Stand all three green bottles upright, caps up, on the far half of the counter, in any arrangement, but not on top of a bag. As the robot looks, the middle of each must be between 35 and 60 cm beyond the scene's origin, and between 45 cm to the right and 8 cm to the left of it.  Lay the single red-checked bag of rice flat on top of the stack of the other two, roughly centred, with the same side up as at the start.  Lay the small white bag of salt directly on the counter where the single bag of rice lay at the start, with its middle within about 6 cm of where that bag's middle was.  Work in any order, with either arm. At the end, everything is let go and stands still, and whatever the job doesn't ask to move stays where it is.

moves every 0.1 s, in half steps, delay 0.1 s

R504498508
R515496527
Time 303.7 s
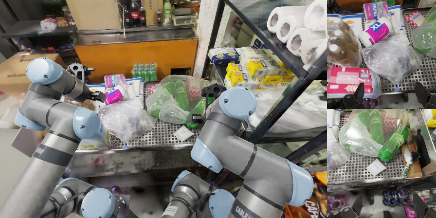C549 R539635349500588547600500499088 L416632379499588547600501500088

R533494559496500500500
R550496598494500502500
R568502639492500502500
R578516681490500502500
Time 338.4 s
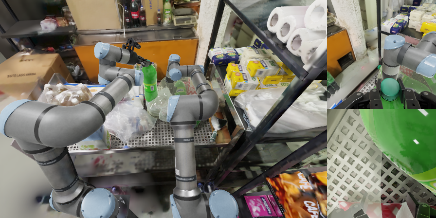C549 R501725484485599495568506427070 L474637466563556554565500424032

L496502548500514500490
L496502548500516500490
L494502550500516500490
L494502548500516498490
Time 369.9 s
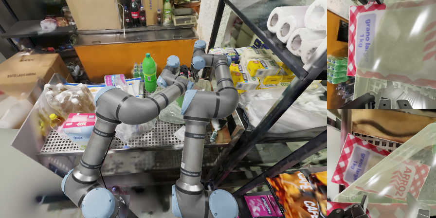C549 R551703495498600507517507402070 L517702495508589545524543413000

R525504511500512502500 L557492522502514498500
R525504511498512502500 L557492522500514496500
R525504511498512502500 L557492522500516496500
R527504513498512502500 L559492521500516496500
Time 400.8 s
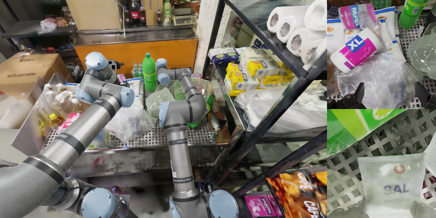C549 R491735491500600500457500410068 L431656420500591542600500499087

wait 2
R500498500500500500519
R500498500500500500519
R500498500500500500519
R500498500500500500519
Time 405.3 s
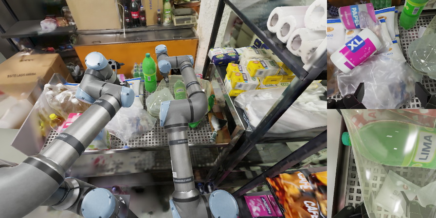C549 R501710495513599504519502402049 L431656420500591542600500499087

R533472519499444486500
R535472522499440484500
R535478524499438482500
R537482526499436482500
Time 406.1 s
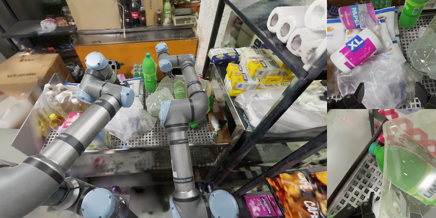C549 R509705500522597512563495422049 L431656420500591542600500499087

R536508534497436478500
R534514535497438478500
R525516527497452482500
R523516525497456484500
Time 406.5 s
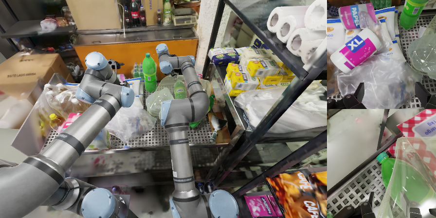C549 R513705505527595518580489442049 L431656420500591542600500499087

R523514525497458484500
R521514521497464486500
R521516523497462486500
R519516521497464486500
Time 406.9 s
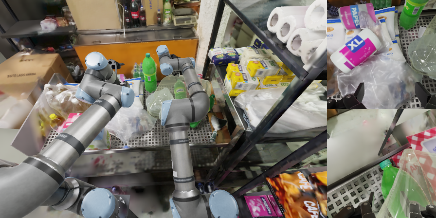C549 R516706508529593523589483457049 L431656420500591542600500499087

R519516521497464486500
R517516517497470488500
R515516515498472490500
R515514513498474490500
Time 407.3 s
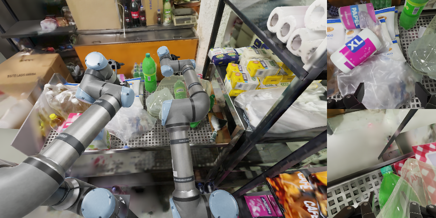C549 R518707510531591527593478470049 L431656420500591542600500499087

R513514513498476490500
R513512513498478492500
R513510513498478492500
R510512510498482494500
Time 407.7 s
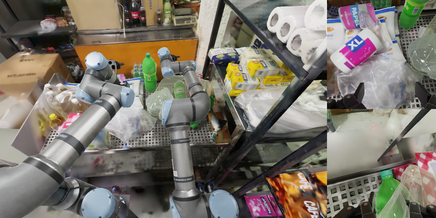C549 R520708512531590529594474480049 L431656420500591542600500499087

R510512510498484494500
R508514508498486494500
R508512508498486494500
R506512506498488494500
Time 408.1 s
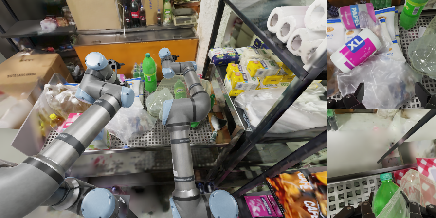C549 R521708513531590531595472487049 L431656420500591542600500499087

R506514506498488494500
R506512506498488496500
R506512506498490496500
R506512506498490496500
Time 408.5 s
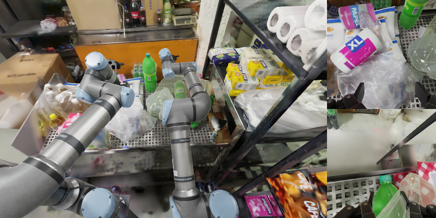C549 R521708514532589532595469492049 L431656420500591542600500499087

R506512506498490496500
R506514504498490496500
R506514504498490496500
R506512504498490496500
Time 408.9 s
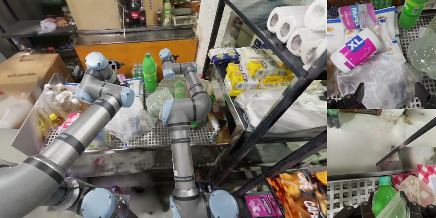C549 R522709515532589533595468496049 L431656420500591542600500499087

R506512504498490496500
R506510504500490496500
R504510504500492498500
R504510504500494498500
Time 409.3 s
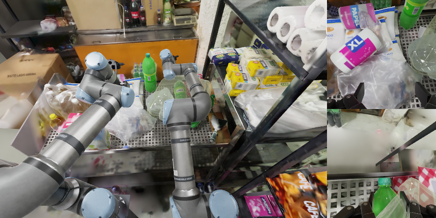C549 R523709516532588534594466500049 L431656420500591542600500499087

R502506502
hold
hold
hold
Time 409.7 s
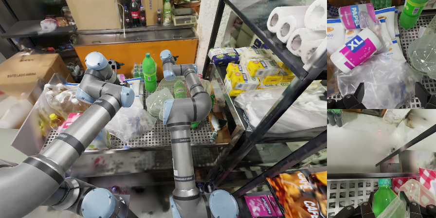C549 R523710516531588535594466502049 L431656420500591542600500499087

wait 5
R502510504
R506520510
R509528512
R511536516
R511538516
R511538516
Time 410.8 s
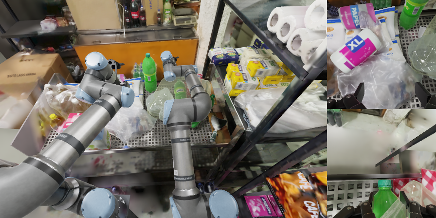C549 R524713517531588535594466502049 L431656420500591542600500499087

R509536514
R509534512
R506530510
R506526510
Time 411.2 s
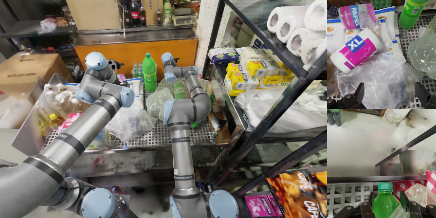C549 R525717519531588535594466502049 L431656420500591542600500499087

R506524508
R504522508
R504520508
R504520508
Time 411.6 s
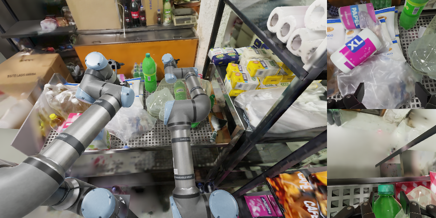C549 R526719520531588535594466502049 L431656420500591542600500499087

R504518506
R504518506
R504516506
R504514504
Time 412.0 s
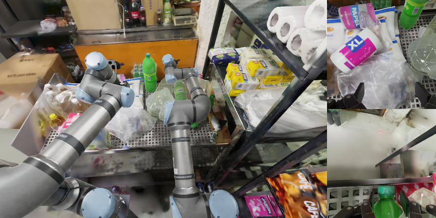C549 R526721520531588535594466502049 L431656420500591542600500499087

R504514504
R502514504
R502512504
R502512504
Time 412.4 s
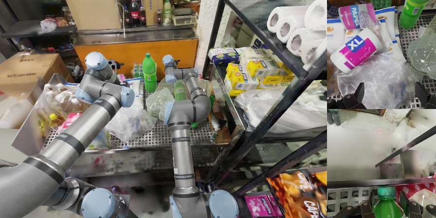C549 R527722521531588535594466502049 L431656420500591542600500499087

R502512504
R502512504
R502512504
R502512504
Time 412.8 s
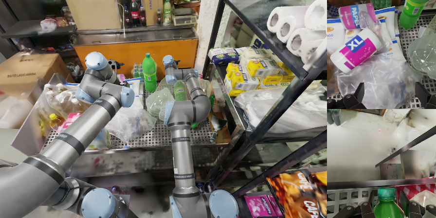C549 R527723521531588535594466502049 L431656420500591542600500499087

R502512504
R502512504
R502512504
R502510502
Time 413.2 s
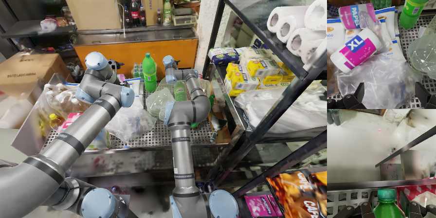C549 R527724521531588535594466502049 L431656420500591542600500499087

R502508502
R500506500500500500460
R500506500498500500460
R500506500498500500460
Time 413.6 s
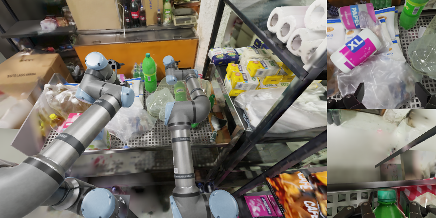C549 R528724522531588535594466502049 L431656420500591542600500499087

R500506500
R500504500500500500464
R500504500500500500468
R500504500500500500469
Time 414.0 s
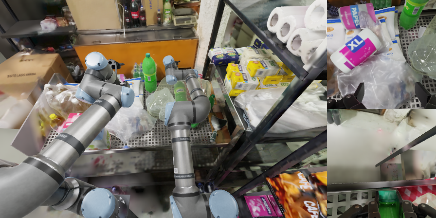C549 R528724522531588535594466502031 L431656420500591542600500499087

R500502500500500500469
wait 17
R500492498
R498480498500502502490
R496468498502504504490
R494456498502506506490
R494444500502506506490
R494434502504506506490
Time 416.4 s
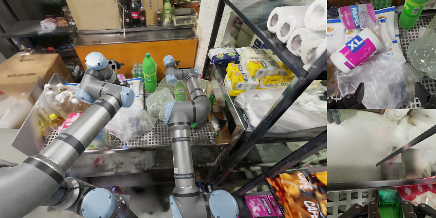C549 R527723521531589534594467501031 L431656420500591542600500499087

R494432504504506506490
R494432504504506506490
R494432502504506506490
R494432500504504506490
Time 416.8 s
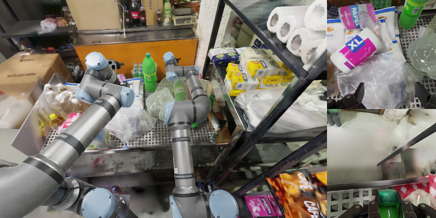C549 R527718521529590533595469499031 L431656420500591542600500499087

R494430500506504506490
R494430498506504506490
R494430498504504506490
R494438498504504506490
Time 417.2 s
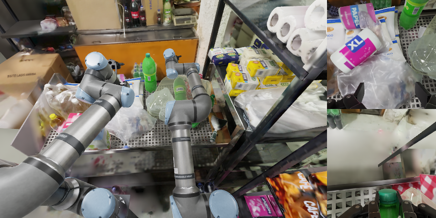C549 R526712521528590534596471497031 L431656420500591542600500499087

R494438496504504506490
R494438494504504506490
R494436492504504506490
R494434492504504506490
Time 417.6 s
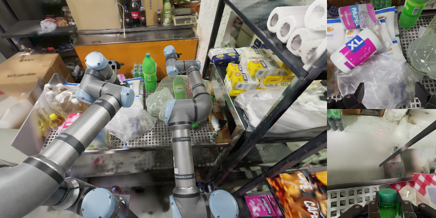C549 R525707520526590533596474495031 L431656420500591542600500499087

R494434490504502506490
R494434490504502508490
R493434488504502508490
R495436488502504508490
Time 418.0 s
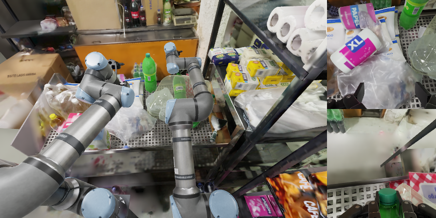C549 R524701519524591534597476494031 L431656420500591542600500499087

R495438484502504506490
R497438482502502506490
R497436482502502506490
R499438480502502506490
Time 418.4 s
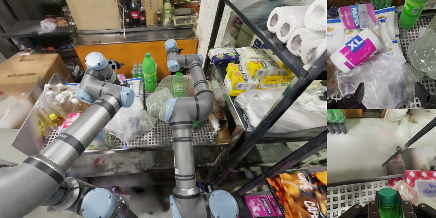C549 R524695517522592534597479493031 L431656420500591542600500499087

R499440478502502508490
R499440478502502508490
R499440478504502508490
R499440478504502506490
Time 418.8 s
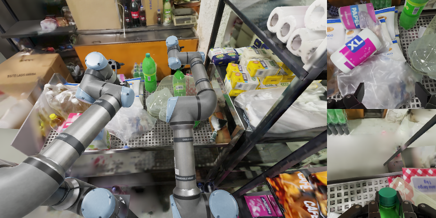C549 R524690515520592533598482492031 L431656420500591542600500499087

R499442476504500506490
R499442474502500506490
R499442472502500506490
R501444470502500506490
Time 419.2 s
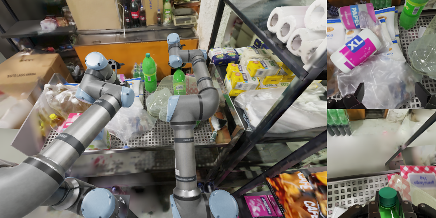C549 R524685512518592534598484492031 L431656420500591542600500499087

R501444470502500506490
R501444470502500506490
R501444470502500506490
R501444470502500506490
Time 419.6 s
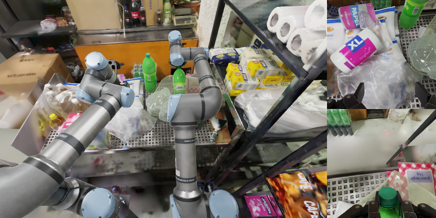C549 R524680508515593534599486492031 L431656420500591542600500499087

R501446468502500506490
R501448466502498506490
R500450464502498506490
R500452462502498506490
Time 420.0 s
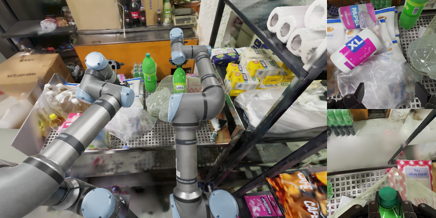C549 R524675504513593533599489492031 L431656420500591542600500499087

R500452462502498506490
R498452462502498506490
R498452462502498506490
R498452462502498506490
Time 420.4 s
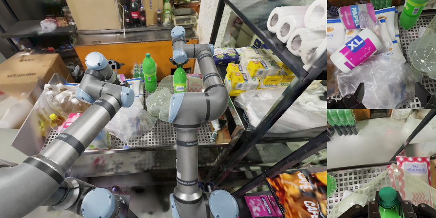C549 R524671500511594533599491493031 L431656420500591542600500499087

R500454462502498506490
R500456460502498506490
R500458458502496504490
R500458458504496504490
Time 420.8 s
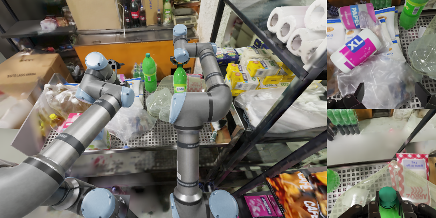C549 R524667495508594533600494494030 L431656420500591542600500499087

R500460458504496504490
R500460456502496504490
R500460456502496504490
R500460456
